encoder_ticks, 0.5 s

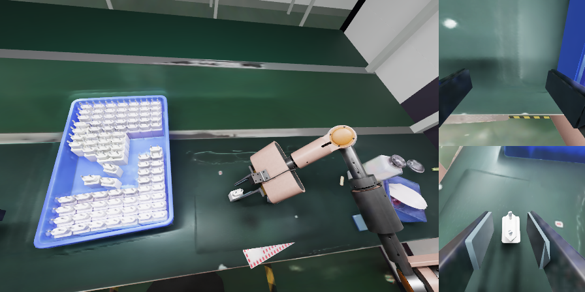R joints 140 -67 -118 -64 80 100 -81, 472 -214 63, -15 65 -74, 98 22 -1, 34. L joints -115 -86 102 -111 -13 131 -19, 458 405 97, 3 -3 -100, 2 -100 3, 78. Camera 346 -63 572, 47 -17 -86, -13 -98 13
3641,1288,700,1325,2957,3190,1131,34,743,1068,3206,790,1899,3542,1829,78

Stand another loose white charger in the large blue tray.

3634,1279,692,1337,2951,3176,1116,34,743,1068,3206,790,1899,3542,1829,78
